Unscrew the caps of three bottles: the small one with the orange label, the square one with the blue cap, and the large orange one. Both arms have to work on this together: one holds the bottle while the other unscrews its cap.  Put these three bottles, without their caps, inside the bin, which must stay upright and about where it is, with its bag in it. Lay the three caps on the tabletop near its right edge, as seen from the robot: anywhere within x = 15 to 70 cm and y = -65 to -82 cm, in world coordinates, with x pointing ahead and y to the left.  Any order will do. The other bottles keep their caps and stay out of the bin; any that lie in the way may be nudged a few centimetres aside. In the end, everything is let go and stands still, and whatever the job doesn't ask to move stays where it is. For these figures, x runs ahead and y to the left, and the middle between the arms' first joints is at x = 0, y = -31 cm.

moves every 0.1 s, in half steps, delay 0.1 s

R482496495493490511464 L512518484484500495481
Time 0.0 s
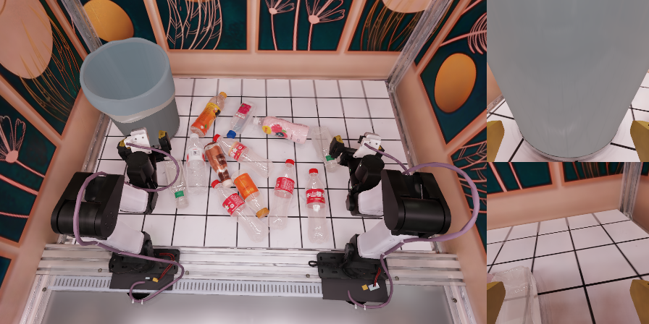C561 R589698381512519597598512485097 L419693383475512596597499526097

R463492490486478521464 L524536469468502491481
R444480482483472533480 L543540455455502485490
R429472480483466541500 L549544449448500483500
R423480480478466545500 L552550452438498482500
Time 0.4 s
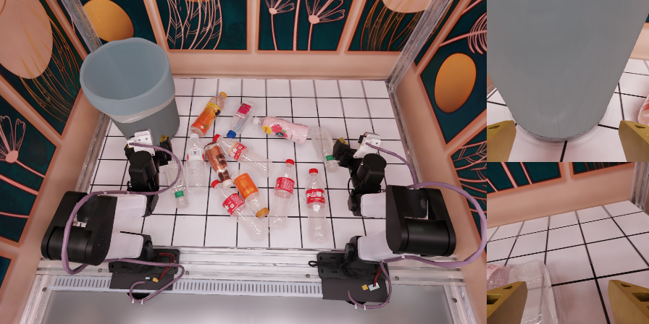C561 R585696379503524597598519492062 L425695379480524595598498521079

R418484480477466547500 L551548455434494483500
R416480478479468546500 L555538455434492485500
R413474477483468547500 L558534450434492485500
R415468476485470547500 L560524450437490486500
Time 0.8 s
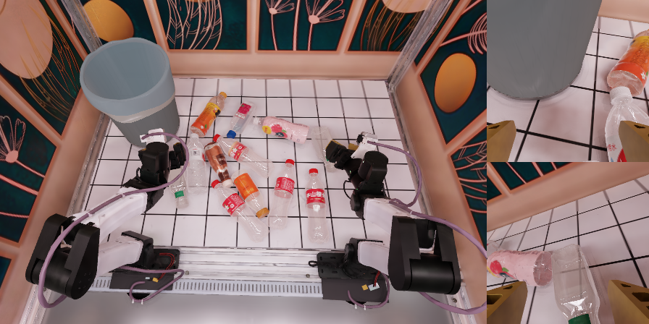C561 R575695375485532594592539502062 L437699375488551585598494517079

R418462478487472546500 L560516450437488486500
R418456478487472546500 L561518447438486488500
R419452477487472546500 L560516445436484489500
R421448475487472546500 L566514442438484488500
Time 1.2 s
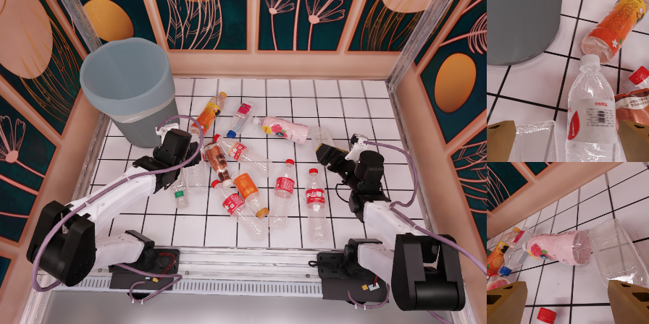C561 R564693371467535588581558508062 L450699371492572569598492520079

R420448473487472546500 L567512441437484486500
R420438473491472545500 L569510439438484488500
R419428475495472545500 L567508439438484488500
R421418476499470544500 L569504439438482490500
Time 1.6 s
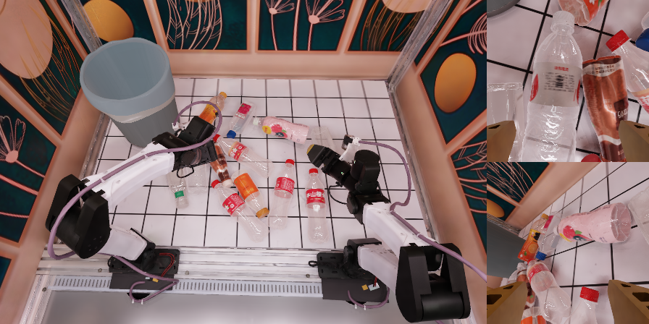C561 R553691366450533580566575510062 L463699367496588547596490526079

R421408476502470546500 L568504437439482492500
R423404476502470546500 L566502437439482494500
R422398472504470545500 L566502435439484494500
R423400470502468546500 L563500434438482496500
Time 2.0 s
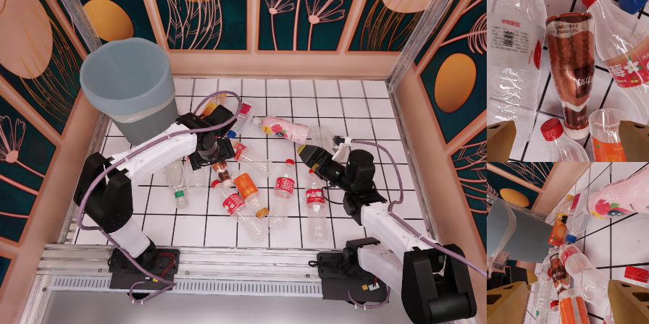C561 R542686362435528570548587510062 L477699363502597524594490533079

R427404468501470544500 L561500435439484498500
R447416479504476534500 L538500442452486500500
R454420481503480530500 L530500442454488502500
R459426483502482527500 L524498444457488503500
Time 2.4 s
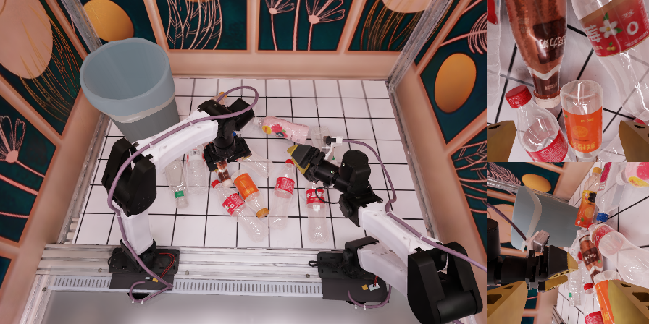C561 R533680357423519561530595509062 L489699358506600501591494540079

R457430482502480527500 L530496455461490504500
R466436485507484521500 L520500458468492504500
R475446493505488517500 L512500465473494506500
R478452496504492513500 L506500473479494507500
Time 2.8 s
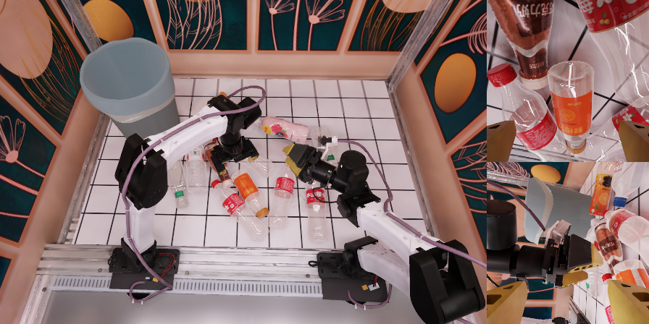C561 R529678355418515556522597506062 L494699356509599492590496543079

R481458500504494511500 L507500483483496507500
R481460500504494511500 L505502482486496509500
R484460503503496510500 L505502484486496509500
R485460505503496510500 L505502484488496508500
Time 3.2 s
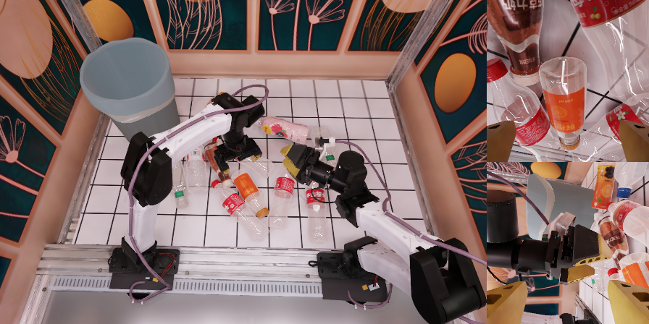C561 R527678354417515553518598501062 L497699357510599490590496544079

R487460504505498509500 L506502486488496508500
R489462506507498508500 L500504481488496508500
R492464507508498506500 L495504478486498509500
R492464509510500505500 L491502478486498509500
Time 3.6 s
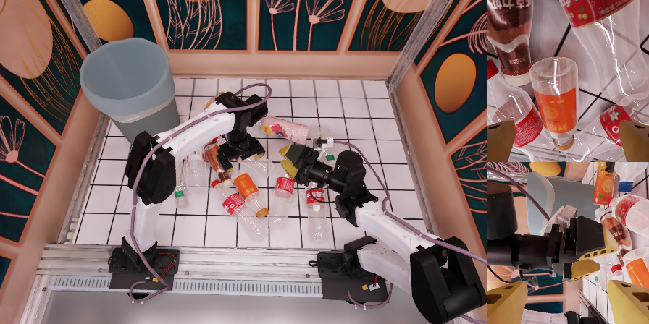C561 R526677353416515552516599499062 L499699358510599490589495545079

R492462509510500505500 L491502478486498509500
R494460508512500505500 L491502478488498508500
R494464506510500505500 L491502478488498508500
R497476505508500504500 L490502480488498508500
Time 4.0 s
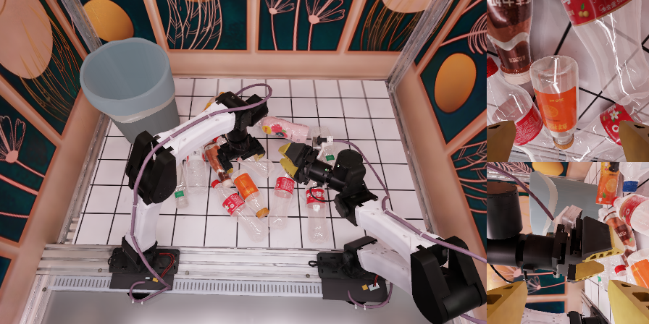C561 R525674354416512552515599501062 L499700357510599488589497545079

R498488501 L491502484492498507500
R501494502 L492500488493500504500
L496500493
L499500496
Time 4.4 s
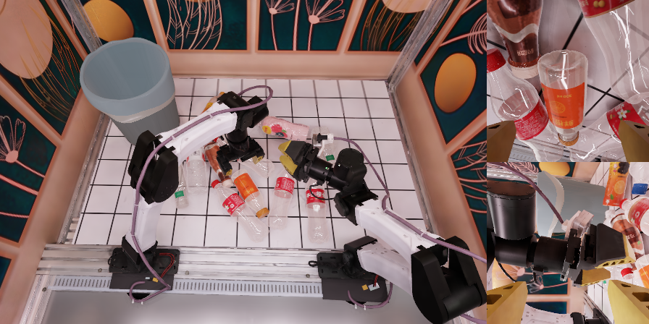C561 R525673354415510552514599503062 L498700355507598484589501546079

hold
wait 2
L513522507506498494500
L526542509512496490500
L525566505512494490500
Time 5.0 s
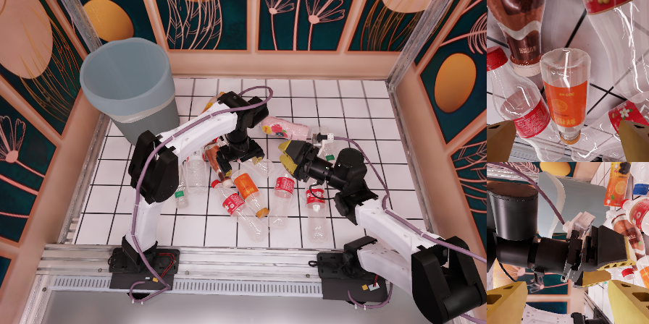C561 R525673354415510552514599503062 L498702355507598484589502546079

L523572501512494490500
L522548510513494488500
L519540515513494488500
L520534517513496488500
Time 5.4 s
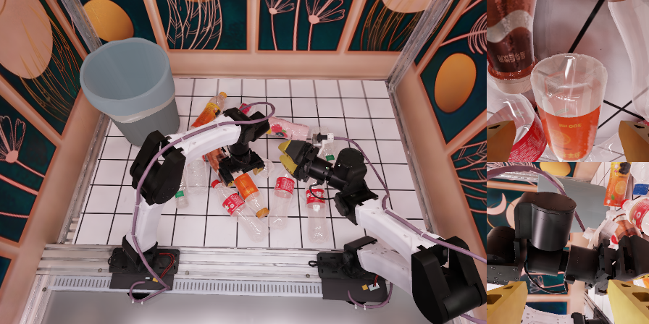C561 R525673354415510552514599503062 L499712352506598483588503547079

L514538510512498490500
L513528508510498491500
L508524506506498494500
L506518505505498496500
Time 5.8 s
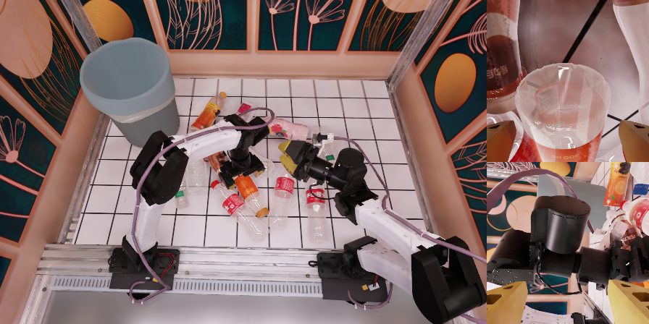C561 R525673354415510552514599503062 L500717352508599485588500548079

L500520500
L496524495502498499500
L494526494500498500500
L494524495500498500500
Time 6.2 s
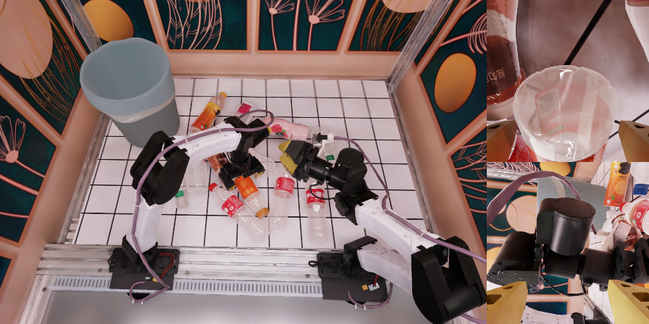C561 R525673354415510552514599503062 L499719351507598484587501548079

L495524497
L497520499
L500518500
L501514504
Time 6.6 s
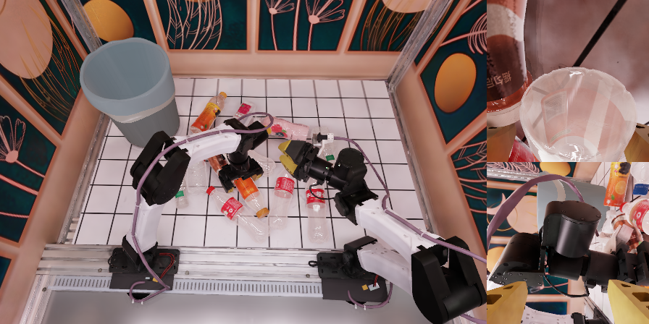C561 R525673354415510552514599503062 L498720350506598483587503549079

L501514504
L501514502
L501514502
L501510502
